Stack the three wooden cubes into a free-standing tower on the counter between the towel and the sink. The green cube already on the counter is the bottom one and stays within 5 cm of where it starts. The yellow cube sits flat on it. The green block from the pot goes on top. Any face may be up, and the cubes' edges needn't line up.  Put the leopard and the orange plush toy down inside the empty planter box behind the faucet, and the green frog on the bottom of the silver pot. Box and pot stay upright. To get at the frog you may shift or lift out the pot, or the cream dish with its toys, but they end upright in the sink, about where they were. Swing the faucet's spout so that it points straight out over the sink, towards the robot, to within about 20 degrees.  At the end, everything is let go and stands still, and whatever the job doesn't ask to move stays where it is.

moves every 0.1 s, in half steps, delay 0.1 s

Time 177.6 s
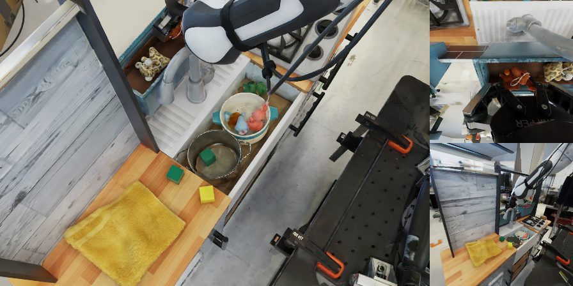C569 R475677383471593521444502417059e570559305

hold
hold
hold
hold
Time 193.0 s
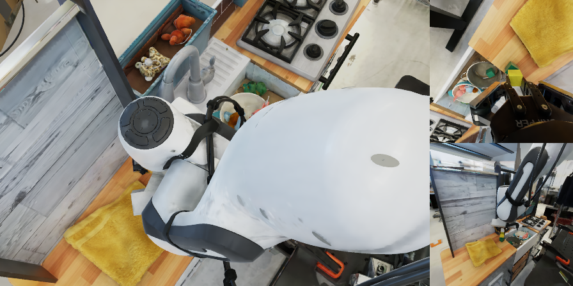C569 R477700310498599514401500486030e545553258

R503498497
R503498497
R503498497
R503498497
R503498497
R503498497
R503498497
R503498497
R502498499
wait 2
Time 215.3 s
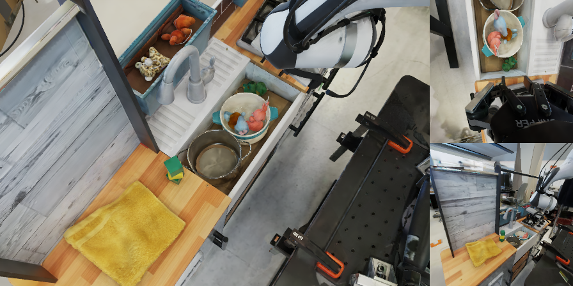C569 R533704373478597508420477556049e581551311

hold
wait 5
R501522496505500497500
R500544492510502492500
R498564489517504490500
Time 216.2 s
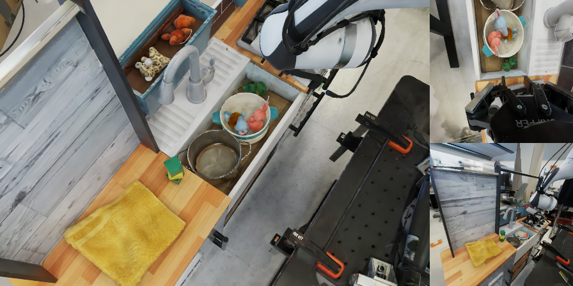C569 R533705372479597508420478556049e578553309

R494576492522504487500
R488582497523504489500
R487580503523504491500
R486578515520504501500
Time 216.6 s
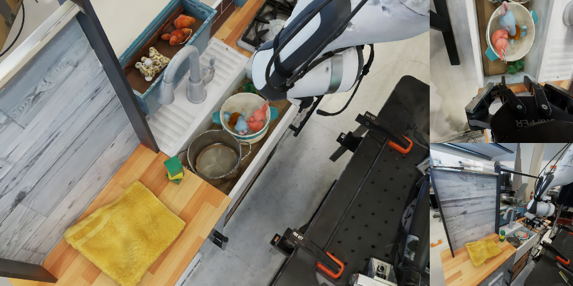C569 R533714369485598515420479556049e573559307

R486574523519502509500
R489570530517502514500
R488566532517502516500
R489556530514498518500
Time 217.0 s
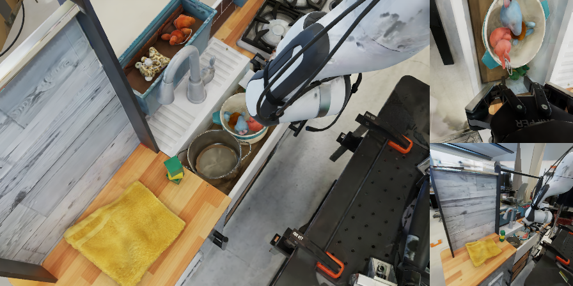C569 R531723370484596522421474556049e570569307

R485548529515496516500
R483540527513496515500
R482534524513496515500
R483526521511496513500
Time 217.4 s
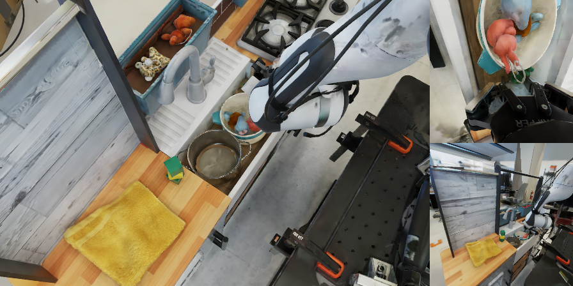C569 R531730372478594526423467555049e575578311

R481520518512496511500
R481516520512496511500
R484514517512496511500
R484516517512496511500
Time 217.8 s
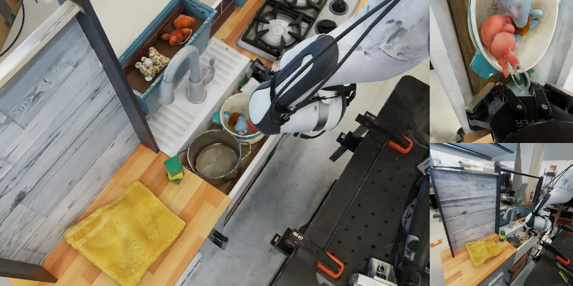C569 R529732374474592529425462554049e578583313

R486518517512496511500
R488516516510498511500
R491516510508498508500
R496516507507496506500
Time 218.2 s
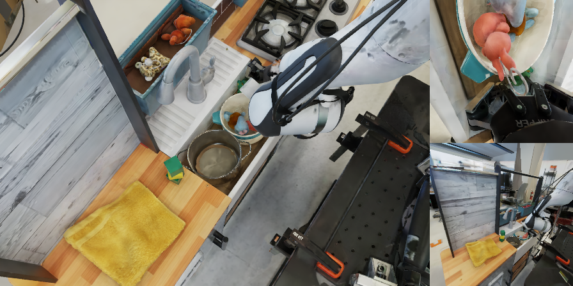C569 R527733376470590532427457553049e581586314

R499516504505496503500
R501518502505496503500
R501518502505496503500
R501518502505496503500
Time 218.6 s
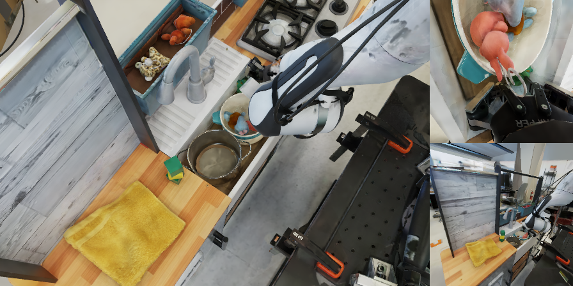C569 R526733376470589533427456552049e581587314

R502518500
R502518500
R502518500
R502518500
R502518500504496501460
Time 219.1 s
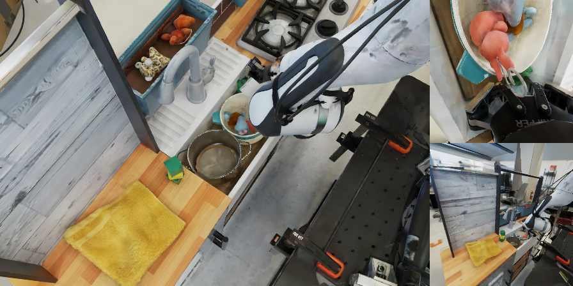C569 R526733376469589533427456552049e582587315

R502518500504496501460
R507512496500504498460
R511508488497510495463
R517502481494518492472
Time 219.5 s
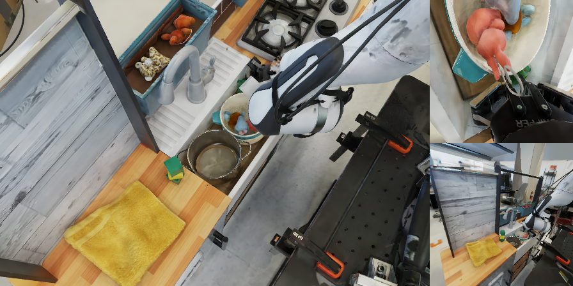C569 R526732377469589534428455554025e580587314

R522496476491522487475
R525488473489524487475
R527484472487524487475
R528478470487524487490
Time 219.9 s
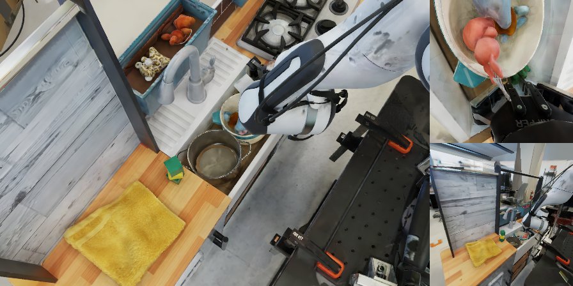C569 R527731376477591534433460563025e573584309

R530472470487524487490
R529454472488520489490
R526436475492516492490
R524416479493510494490
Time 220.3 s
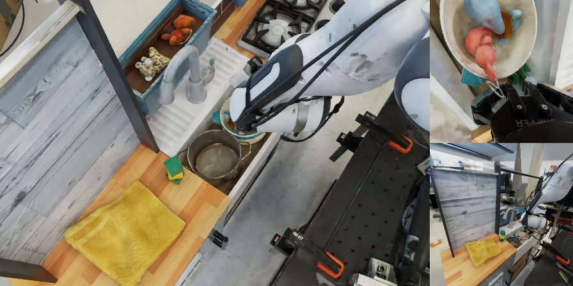C569 R528729374485593532438466571025e565579303

R523404481495506497490
R523396481493490494490
R522394478491476494490
R521390474490460491490
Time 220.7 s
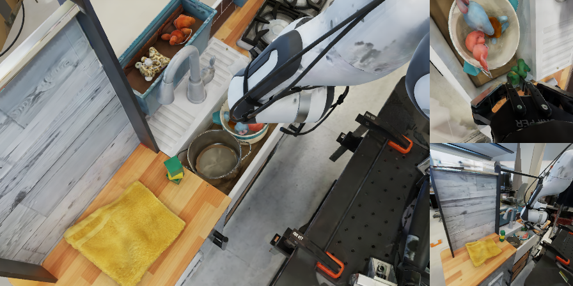C569 R528715375486594532438467571025e564567301

R519388472490450491490
R512398458490444491490
R503410445489442493490
R487434425489440493490
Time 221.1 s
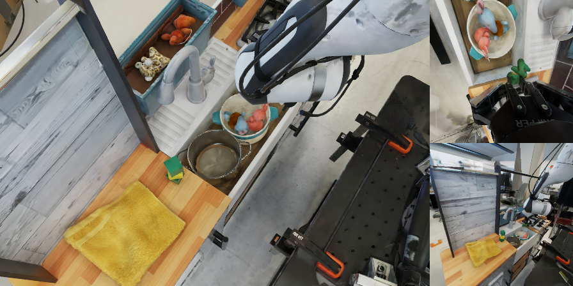C569 R528704374484595527424471558025e567555301

R474454410489440493490
R464474399492440492490
R461484396492440492490
R474490420495454495490
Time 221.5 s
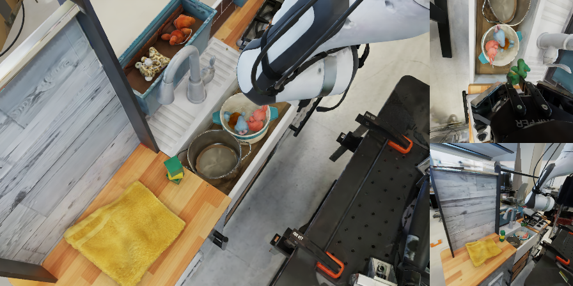C569 R521698362480597516409476534025e570547300

R471490423495454495490
R469490423495452495490
R476488437497460495490
R470488429497458495490
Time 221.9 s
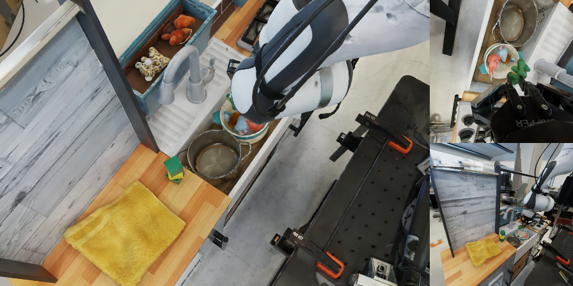C569 R516699353480597511404478518025e569545298

R465488422497452495490
R473488434497460495490
R470488429497456495490
R467488424495452495490
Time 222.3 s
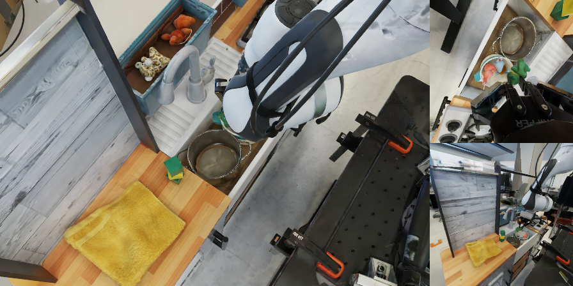C569 R510700344480598505402480501025e567545296

R475488439497460497490
R474498438497458497490
R475506443497456495490
R479508452497460495490
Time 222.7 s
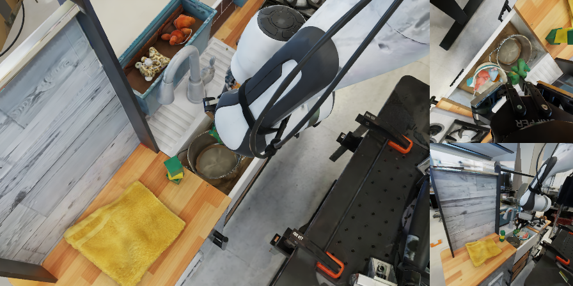C569 R505700335482598500403482484025e565545294

R480516462497462497490
R480524473499466498490
R482530481498468500490
R483532486498472500490
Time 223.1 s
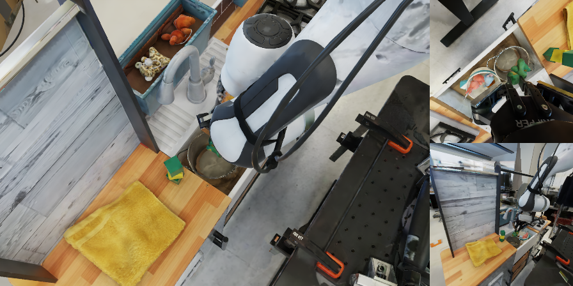C569 R503702329485599495406484469025e564545293

R482530488500476500490
R484526490500478502490
R485524492500480502490
R487524493500482502490
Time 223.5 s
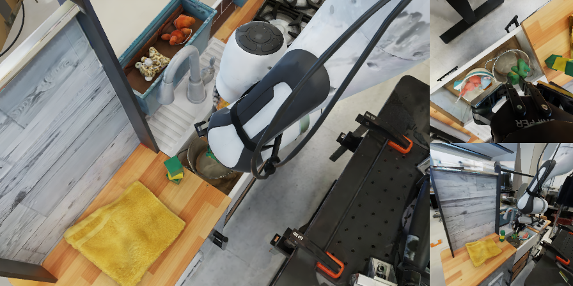C569 R502706327486599493410484460025e563549293

R487524495498482500490
R488520497500484500490
R488514499500488502490
R490508500500490502490
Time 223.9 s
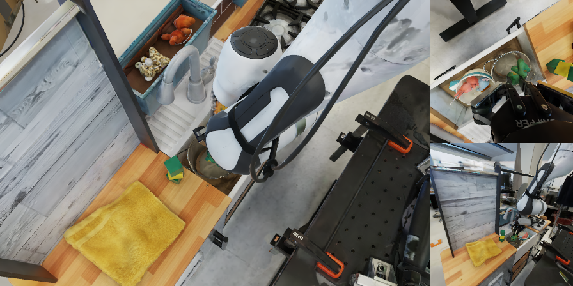C569 R501708326487599492411485457025e562551294

R492506498500492502490
R492504498500492502490
R492504498500492502490
R494504499500494502490
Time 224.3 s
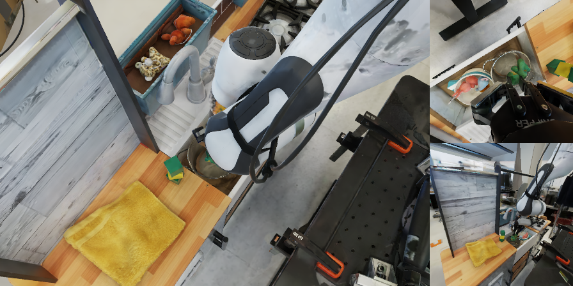C569 R501709326487599492412485455025e562551294

R496502501
hold
hold
hold
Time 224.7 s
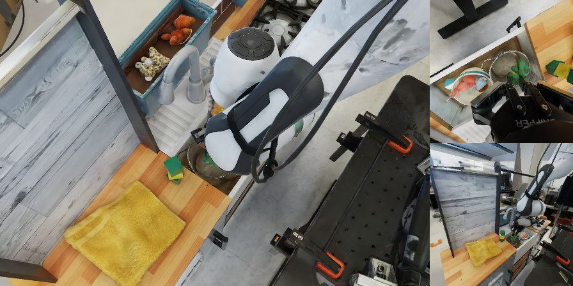C569 R500709326486599491413484453025e562552295

hold
hold
hold
hold
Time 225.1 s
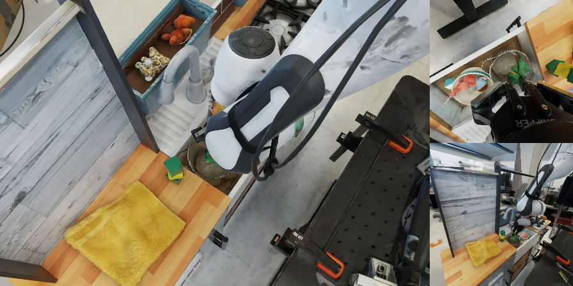C569 R500709326486599491413484453024e563553295

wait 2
R500520498
R499540498
R497562497
R492576498
R488576499
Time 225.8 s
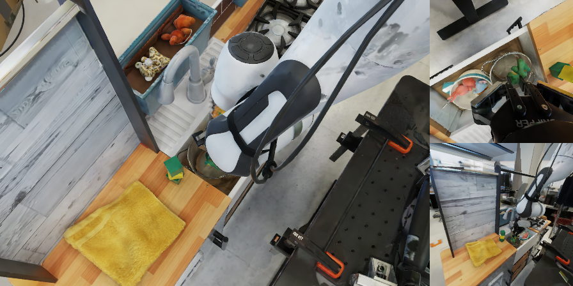C569 R501713325487599490413484454024e562556296

R483570502
R479560503
R476554505505500503490
R480536506505500503490
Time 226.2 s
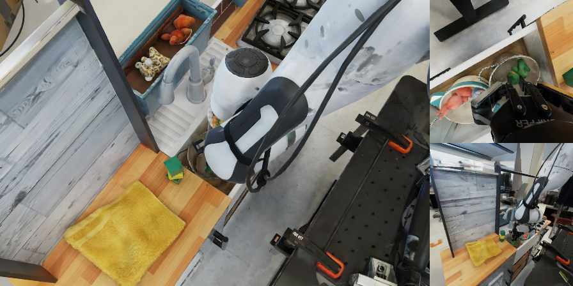C569 R500723324488599489413484454024e560564296

R484524506505500503490
R488512507505500503490
R490506508505500503490
R490502506505500503523
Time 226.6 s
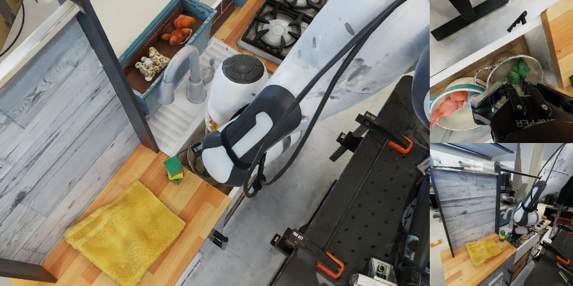C569 R499726324487599489413484454024e560568296

R492502506506500501523
R495504505506500501523
R497504503504500501515
R501504502502500500506
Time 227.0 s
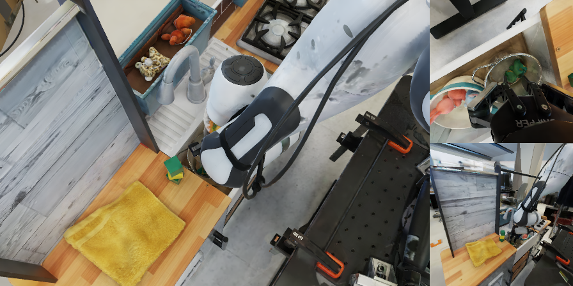C569 R497726324486599490413483453047e559568296

R503502505
R503500505
R501498504
hold
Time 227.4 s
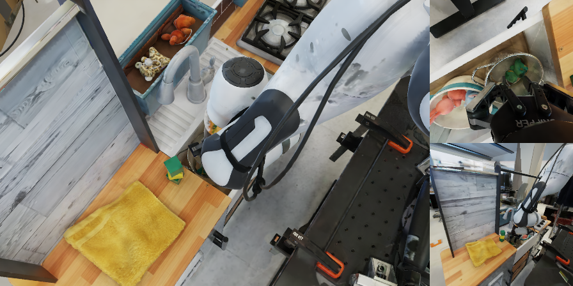C569 R498727325486599491413483453046e559569296

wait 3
R502480499
R504462499
R504446499
R509432498
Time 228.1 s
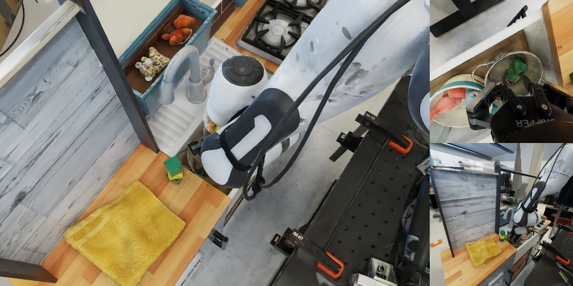C569 R497726326486599492413483453046e559568296

R514442493
R519454490
R522470487
R522480487
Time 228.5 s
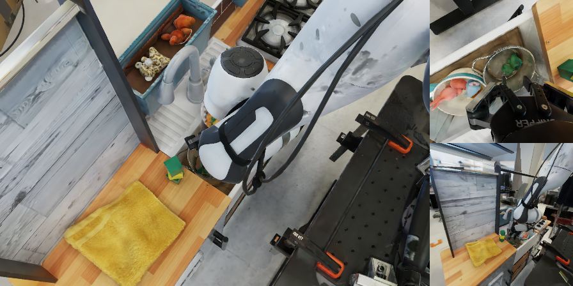C569 R496720327485599493414483453046e560564296

R522482487
R519482488
R514482491
R510486494
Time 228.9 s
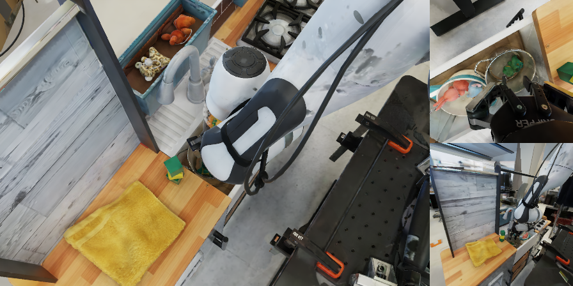C569 R498719326486599492413484453046e560562295

R505490495
R503496497
hold
R496504499
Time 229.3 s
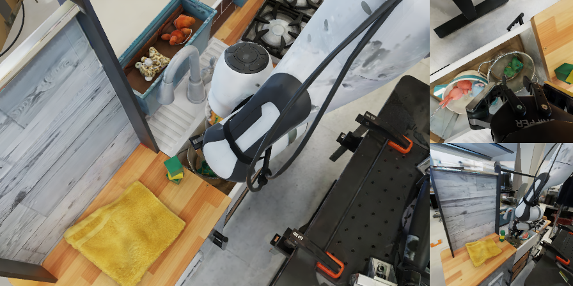C569 R499717325486599491413484453046e561560296

R496504499
R494504501
R494504501
R494504501
R496504501
R496504501
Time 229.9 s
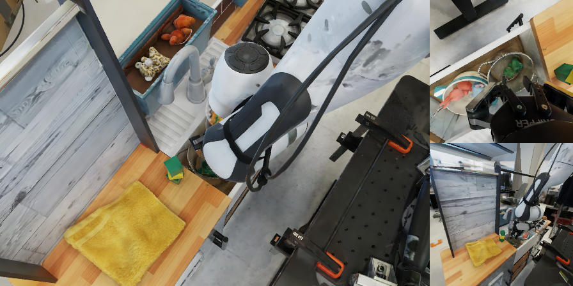C569 R499717325486599491413484454046e561560296

R495504503
R497504503
R497504503
R497504503
R497504503
R498506501
R498506500
R498504500
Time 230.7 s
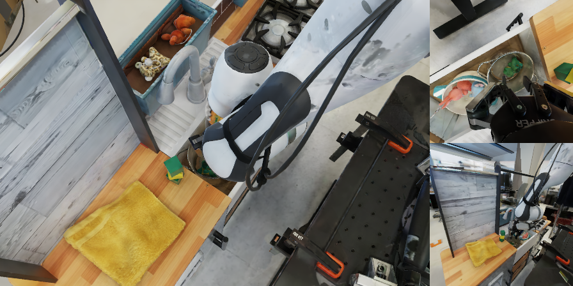C569 R499718325486599491413483454046e561560296

hold
hold
hold
hold
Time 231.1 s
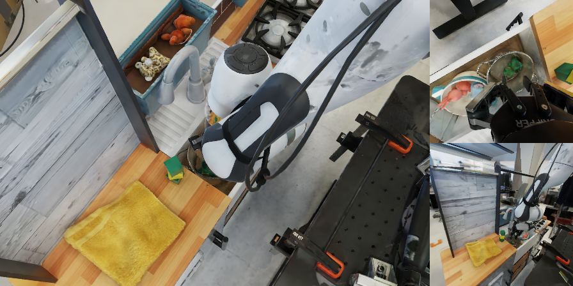C569 R498718325486599491413483454046e561559296

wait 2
R502474500
R503448503
R504402507502506500500
R508362510501512502500
R511332513500524502500
R518316512497534503500
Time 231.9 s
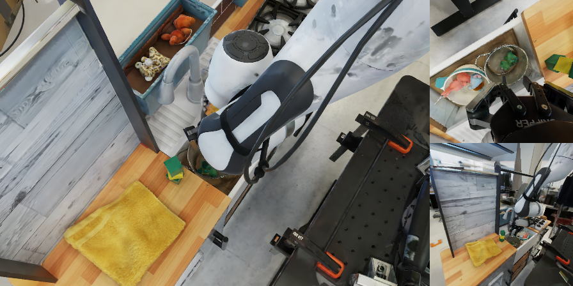C569 R495708329483598493412482456046e562554295

R524360502498526501500
R528362503498530501500
R528362503498534501500
R524348510499538504500
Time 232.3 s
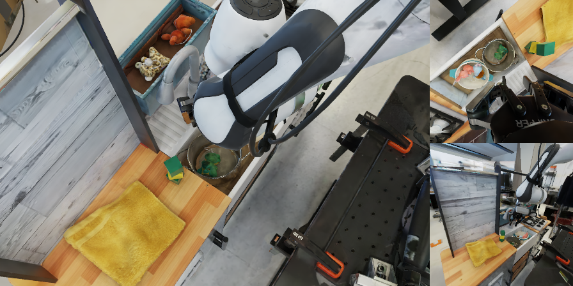C569 R493688332478598495408478469046e567538291

R522332513499542504500
R514330520499546506500
R505334524499550506500
R488374532499544506508
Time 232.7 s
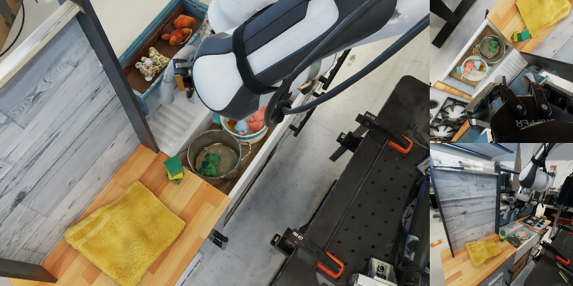C569 R492666338473596500404474488046e572526285

R474414539499540504508
R464448547499534504505
R455488553499530504500
R448516555499528504500
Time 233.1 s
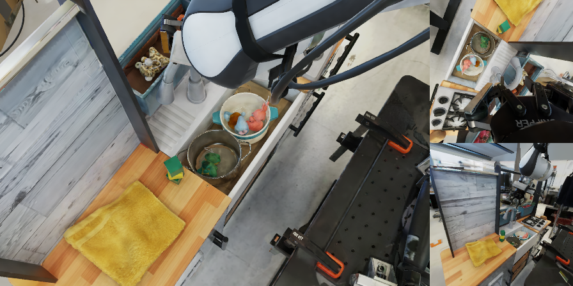C569 R487651345470595506405469507054e574521281

R458548546500520502500
R467570533500514500500
R478580522500508498500
R483580519502506500500
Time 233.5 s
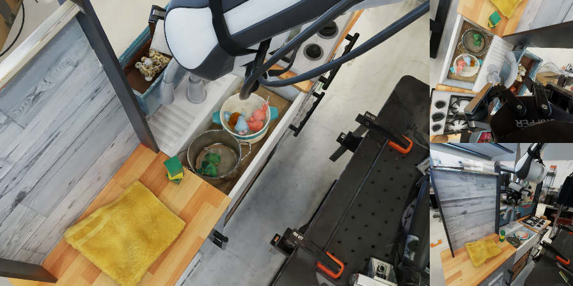C569 R483657349470595506406469513054e570526283

R490560514506498499500
R496542509509490498500
R508520502515474497500
R517504498520462494500
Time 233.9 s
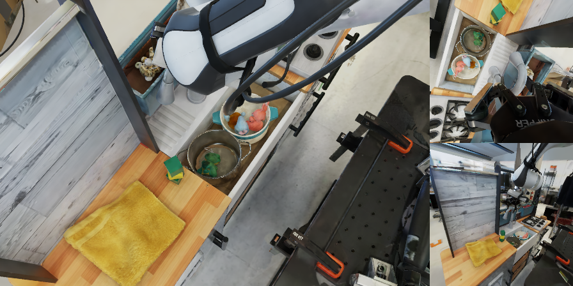C569 R482667350471596507405471510054e566532285

R530498497523452491500
R541498493521448489500
R551496494521448489493
R557492495521446489493
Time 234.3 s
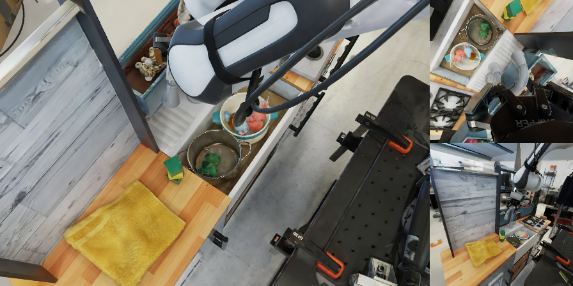C569 R484668350474596509404475485052e567532286

R560488500519446488492
R559486502520446486500
R558484508520446486494
R556484513517446488500
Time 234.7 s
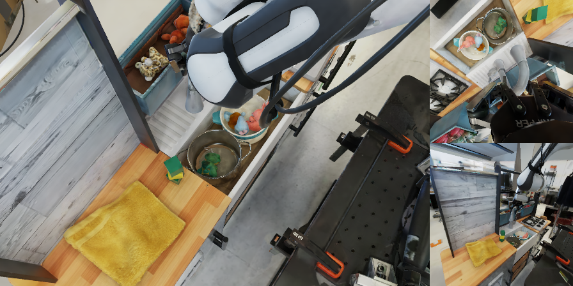C569 R489669351477597510409482462044e569531287

R552484516517446488494
R547484519515446487500
R539484516513456489500
R533484510510464492500
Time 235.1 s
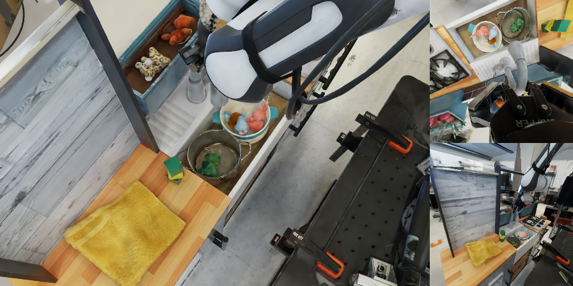C569 R495669355480597512423492437038e571530289

R524484502508476494500
R519484496505484497500
R521466491503492497505
R522446487502494499505
